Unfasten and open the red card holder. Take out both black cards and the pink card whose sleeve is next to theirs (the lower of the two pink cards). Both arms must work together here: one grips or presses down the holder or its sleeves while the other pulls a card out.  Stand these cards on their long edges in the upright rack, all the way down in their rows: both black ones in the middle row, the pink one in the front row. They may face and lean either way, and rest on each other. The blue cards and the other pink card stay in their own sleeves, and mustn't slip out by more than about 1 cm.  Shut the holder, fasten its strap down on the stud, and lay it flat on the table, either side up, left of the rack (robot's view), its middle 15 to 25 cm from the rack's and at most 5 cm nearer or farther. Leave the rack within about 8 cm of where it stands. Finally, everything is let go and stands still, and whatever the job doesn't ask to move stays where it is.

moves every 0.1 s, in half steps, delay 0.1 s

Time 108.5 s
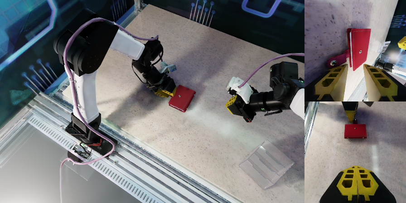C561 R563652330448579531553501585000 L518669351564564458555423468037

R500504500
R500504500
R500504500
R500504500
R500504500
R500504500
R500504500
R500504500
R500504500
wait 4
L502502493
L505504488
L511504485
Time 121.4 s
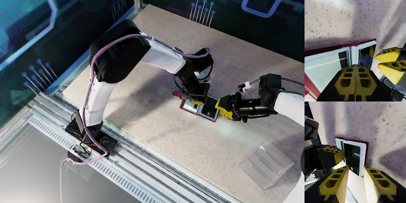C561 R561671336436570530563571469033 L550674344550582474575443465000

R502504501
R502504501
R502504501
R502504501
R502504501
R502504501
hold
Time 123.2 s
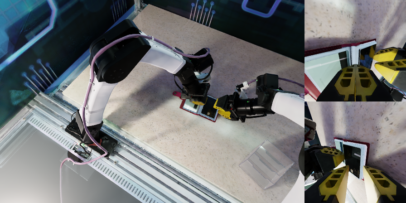C561 R560672336436571530563570468033 L550674344550582474575443465000

R491496506
R489494507
R489494507
R489494507
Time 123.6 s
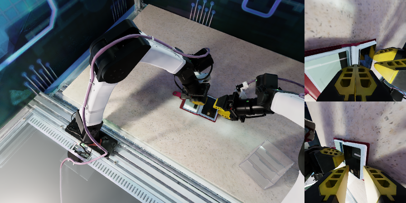C561 R560672337436571530563570466033 L550674344550582474575443465000

R489494507
R489494507
R491494506
R491494506
R489494507
R489494507
R491494506
R491492506
R491490506
R491488506
R489488507
R487488507
R489488507
R489488507
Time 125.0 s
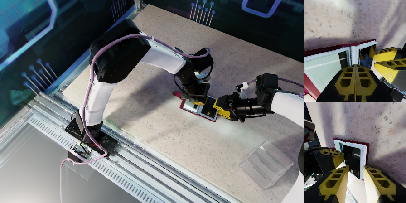C561 R560672337437571530563570466033 L550674344550582474575443465000

R489488507
R489488507
R489488507
R487488507
R487488507
R489488507
R489486507
R489484507
R489482507
R489482507
R487480507
R487478507
R487478507
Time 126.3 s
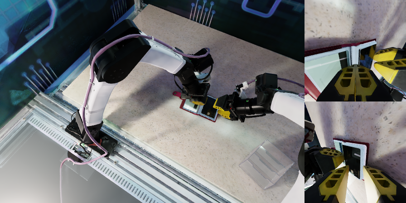C561 R560672337437572530563569465033 L550674344550582474575443465000

R487478507
R487478507504496501500
R487478507504496501500
R487478507504496501500
R487478507505496503500
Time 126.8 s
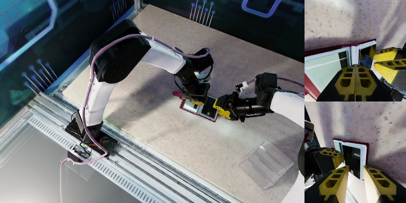C561 R560672337438573529564569465033 L550674344550582474575443465000

R487478507505496503500
R487478507505496503500
R489478507505496503500
R489480507505496505500
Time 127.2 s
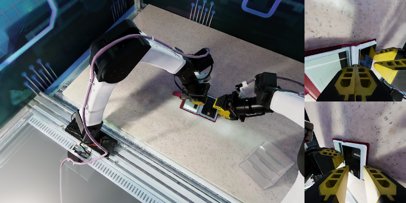C561 R560672337439574528565568464033 L550674344550582474575443465000

R489480507507498504500
R489480507508498506500
R489482507508498506500
R489476507507498504500
R489472507507498504500
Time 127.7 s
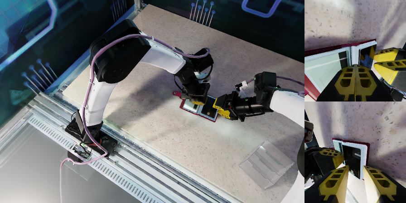C561 R560672337439574528565568464033 L550674344550582474575443465000

R487464507508498506500
R488458509507498504500
R496458509505500503500
R509464504
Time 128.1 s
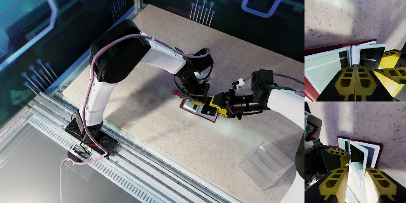C561 R555668339435571528564571470033 L550674343550582473575443466000

R516470498498508499500
R515474494496508499500
R513474495496508499500
R511474495495508497500
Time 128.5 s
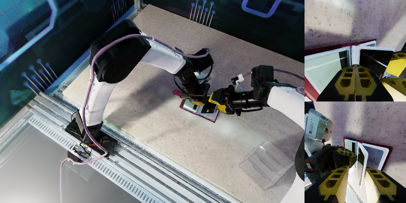C561 R554665340435570529564572471033 L550674343550582473575443466000

R511476495495508497500
R512476497497508497500
R515482496497508497500
R519486495497508497500
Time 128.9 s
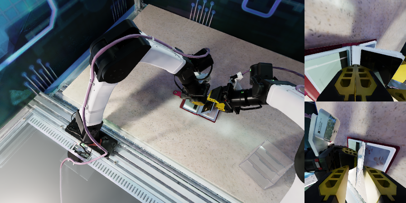C561 R552663340434569529563572471033 L550674343550582473575443466000

R523490494497508497500
R523490494497506497500
R523490492497506497500
R523490494497506497500
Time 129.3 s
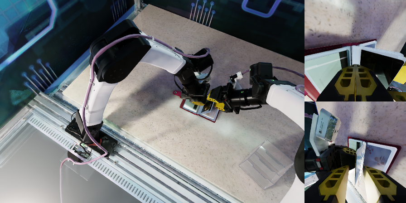C561 R552663340434570529563572470033 L550674343550582473575443466000

R521492494497506497500
R520496497497506497500
R516500498497504497500
R515504500499504496500
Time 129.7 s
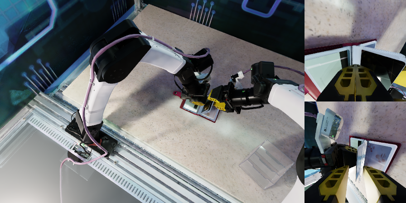C561 R553661340435570529563572470033 L550674343550582473575443466000

R511506501
R506506500
R506506500
R504506499
